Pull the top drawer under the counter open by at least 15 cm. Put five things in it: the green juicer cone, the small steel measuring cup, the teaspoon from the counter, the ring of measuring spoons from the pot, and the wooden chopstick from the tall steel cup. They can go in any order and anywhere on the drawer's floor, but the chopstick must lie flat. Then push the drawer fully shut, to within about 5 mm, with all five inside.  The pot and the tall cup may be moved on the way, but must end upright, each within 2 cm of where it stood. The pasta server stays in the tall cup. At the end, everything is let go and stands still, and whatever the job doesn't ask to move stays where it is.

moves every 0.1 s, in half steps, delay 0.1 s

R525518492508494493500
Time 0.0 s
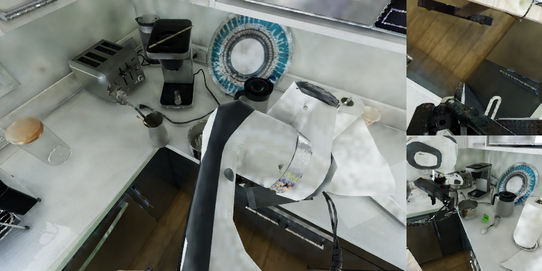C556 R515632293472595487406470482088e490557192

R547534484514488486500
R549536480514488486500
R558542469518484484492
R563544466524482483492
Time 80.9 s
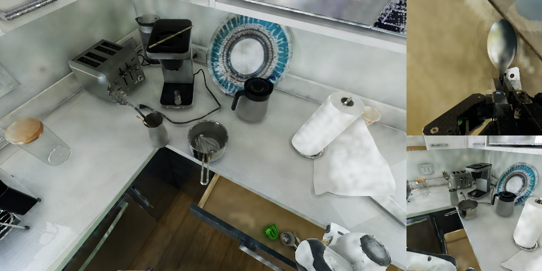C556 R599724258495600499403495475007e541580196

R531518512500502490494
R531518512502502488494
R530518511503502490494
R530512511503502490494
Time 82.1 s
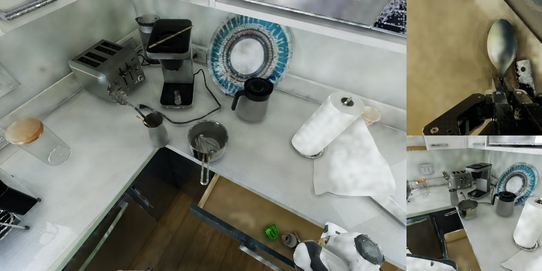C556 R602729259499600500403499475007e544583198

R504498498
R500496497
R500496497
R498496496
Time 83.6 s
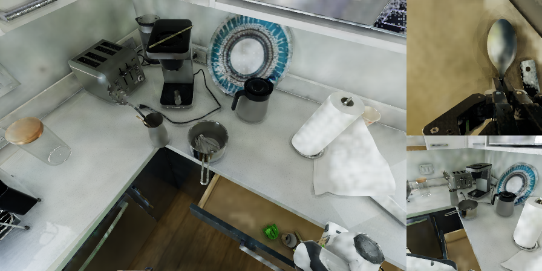C556 R603729259500600500403500475007e544582199

hold
hold
hold
hold
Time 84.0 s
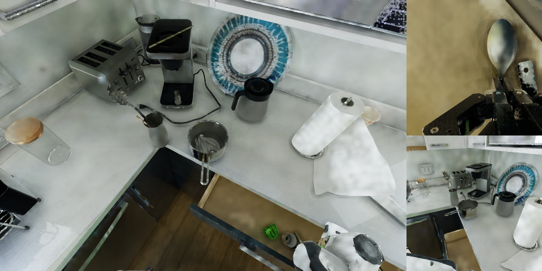C556 R602729259500600500403500475007e544582199

hold
R500500503502500501518
R500500503502500501518
R500500503502500501517
R500500503502500501507
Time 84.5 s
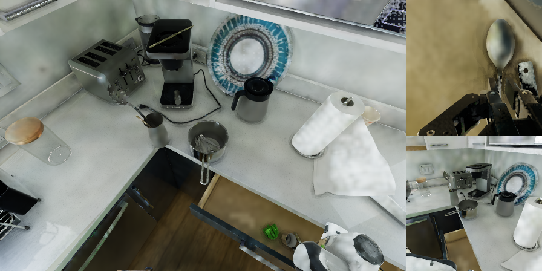C556 R602729258500600500403500476021e544582198

R499500504
R499500504
R499500504
hold
hold
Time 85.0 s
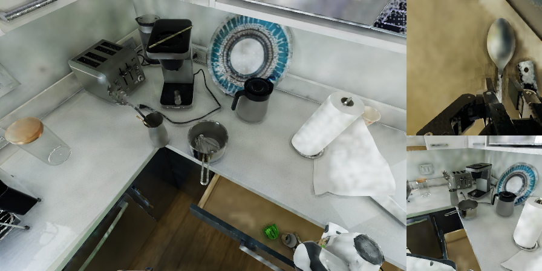C556 R602728259500600500403500476024e544582198

hold
hold
R498476499
R497448495
R496412492
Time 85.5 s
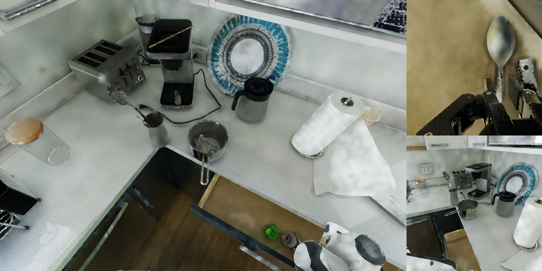C556 R602727260500600502403500476024e543581198

R494384482494498501500
R492362475491498498500
R488352473488498498500
R473352486487498500500
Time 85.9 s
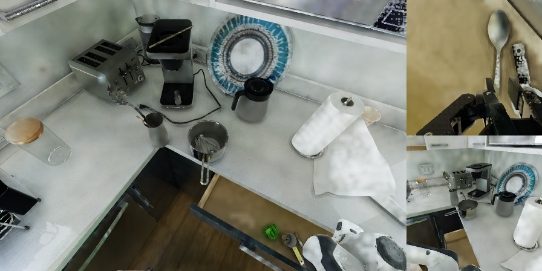C556 R604711261499600506403500476024e535574195

R458356497487498500500e375418544
R432378525486498502500e377428558
R412398542485498503500
R408430544485498503500
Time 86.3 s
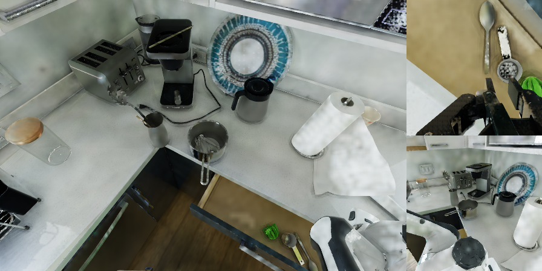C556 R599689266498600506403500476024e519564199

R416450540485498503500
R426464535486500504500
R447476521491504505500
R449472526495506506500
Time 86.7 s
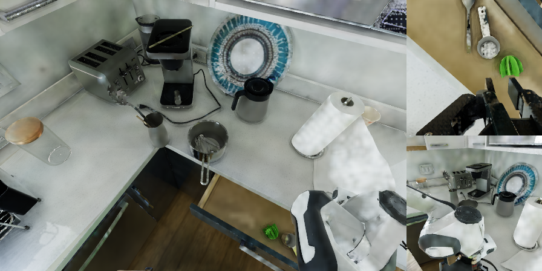C556 R586680275498600500404498473024e508559205

R445466533497506507500
R437456544498506509500
R446460539499504507500
R446454541499504507500
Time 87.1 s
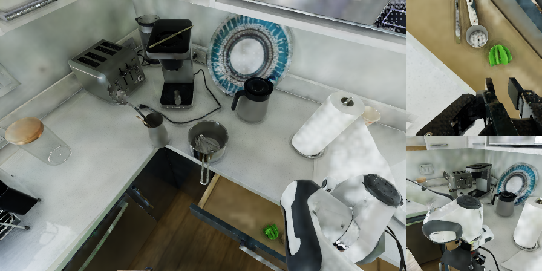C556 R579676281496600498404496474024e506558204

R445452543499506507500
R438446548498506506500
R450454537498506506500
R446452539498506506500
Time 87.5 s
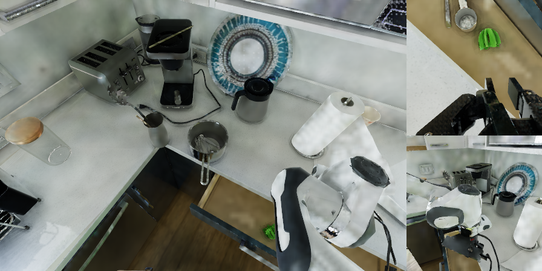C556 R571671289494600499404494473024e506558203

R445452540498506506500
R436448548498506509500
R446456539497504507500
R443456542497504507500
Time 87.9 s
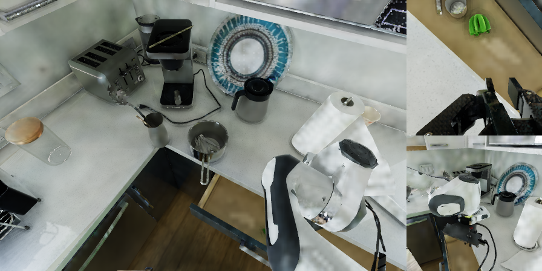C556 R564666295493600499404493474024e505558203

R440458546497506507500
R432454553497506507500
R443462542495506506500
R442466543493504505500e491496524
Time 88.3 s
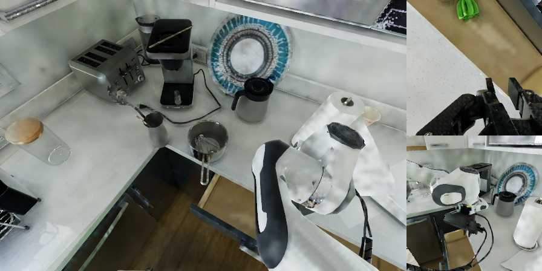C556 R555660303490599499404490474024e505558204

R442470546493504505500
R436472554493506505500
R449478544490506502500
R450482547490506502500
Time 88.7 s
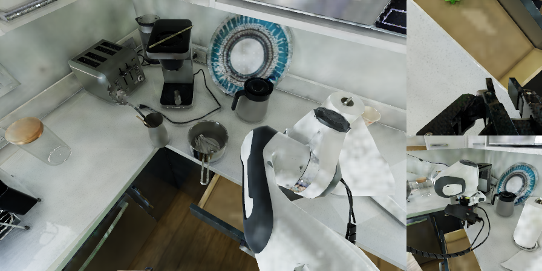C556 R546656311487599500405487473024e504557207

R446486551490506502500
R438486558490506502500
R451490545490504500500
R450492547490504500500
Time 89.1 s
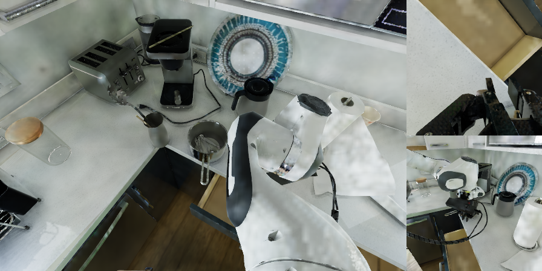C556 R537655319484599500405485473024e501557213

R446494551490506500500
R438494558490506502500
R452494546490506500500
R450496550490504500500
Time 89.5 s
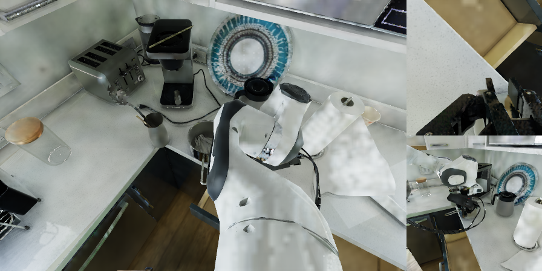C556 R529655327482598499405483474024e498557220

R447496553490504500500
R438494561490504502500
R451494548490504500500
R450496552490504500500
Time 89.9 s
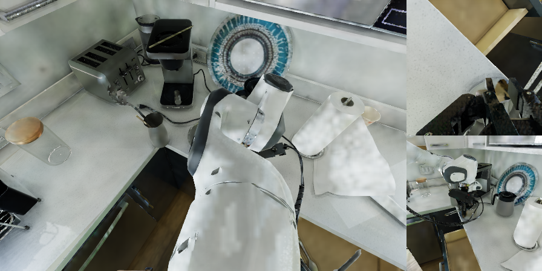C556 R520655335480598499405480474024e492557227

R448496556490502500500
R438494561492502501500
R451494551491502498500
R450496552491502498500
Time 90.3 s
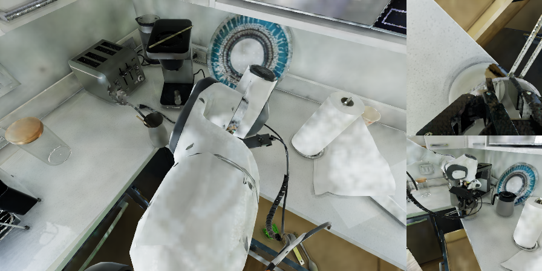C556 R511655343478597498406478475024e487559235

R449496551493502499500
R447494553492502501500
R451494548493502499500
R467494535491502498500
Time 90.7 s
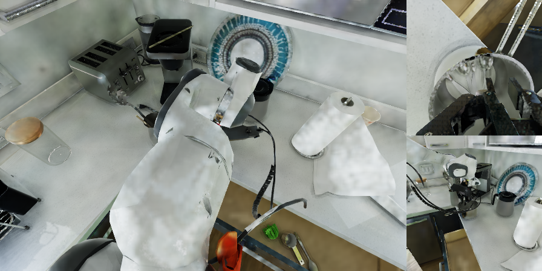C556 R503655351476597497406476474024e482562242

R475494528491504498500
R480494522491504498500
R481492521493506499500
R482492519493506499500e495512522
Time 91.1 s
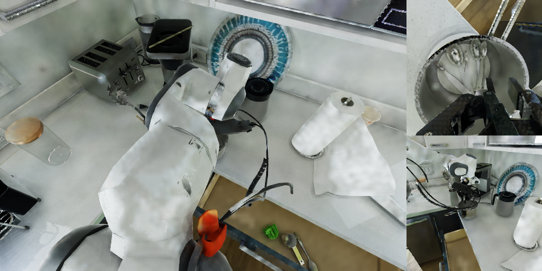C556 R499655356476597496407476474024e479564246

R482492516493504499500
R483492515493504499500
R484492513493504499500
R483492512493506499500
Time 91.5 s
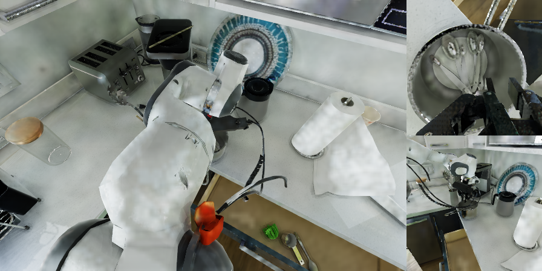C556 R497655358475597496407475474024e478565248

R485492509494506498500
R491494505494506498500
R493492502494504498500
R494492501494504498500
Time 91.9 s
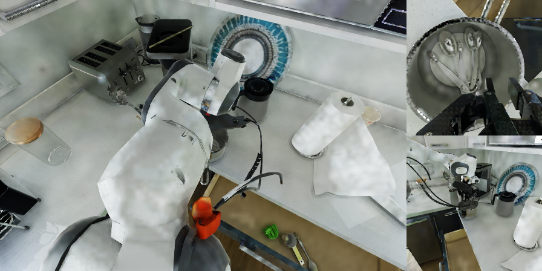C556 R495655360475597496407475474024e478566250

R496492499494504498500
R496494499493504499500
R496494499494504498500
hold
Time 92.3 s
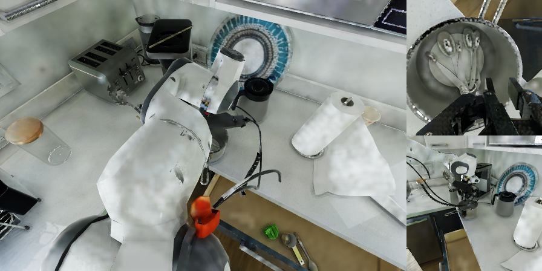C556 R495655360475597495406475475024e477566250

hold
hold
R503500497
R503500497
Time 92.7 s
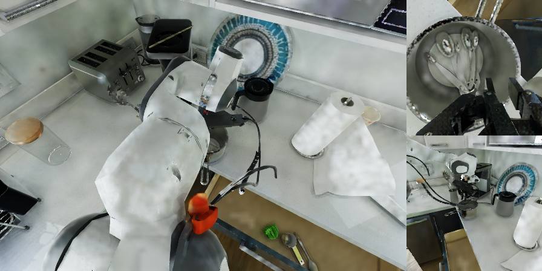C556 R494654360476597494406475477024e477567251

R503500497
R503500497
R503500497
R503500497
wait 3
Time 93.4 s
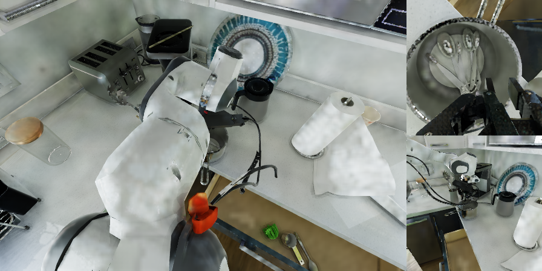C556 R495655360476597493406475477024e477567251

hold
R501526498
R500554500502498501500
R502582501
R502604507503496500500
R500602510504496501500
R498602512506496502500
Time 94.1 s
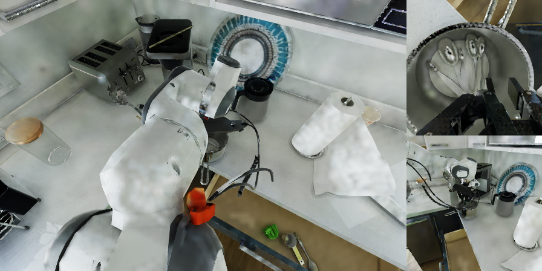C556 R495664359477597491406476477024e476568253

R498592512506496502500
R500578513507498503500
R501566511507498503500
R501554511507498503500
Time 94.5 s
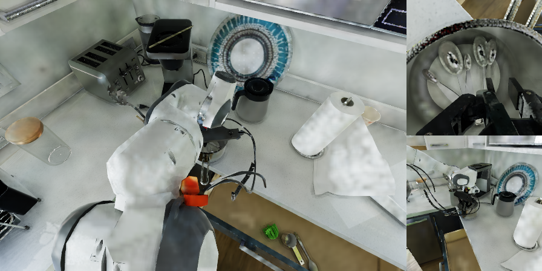C556 R495676359478597490406476476024e474571257

R500540510507498503500
R500534510507498503500
R498530512507498503500
R500528510507500503500
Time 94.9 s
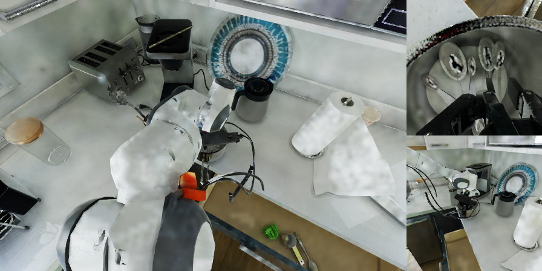C556 R495682359478597490406476476024e473573259

R500528510507500503500
R500530510507500503500
R500530510507498503500
R501530508507498503500
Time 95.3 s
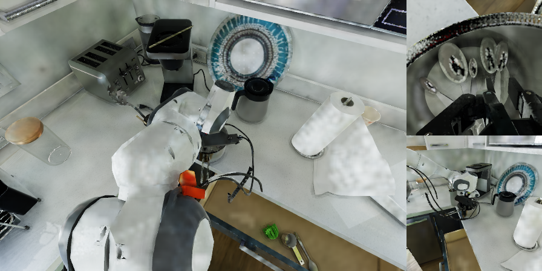C556 R495684359477597490406476476024e473574260

R502524510509498502500
R502518510509500502500
R500514510509500502500
R500510510507500503500
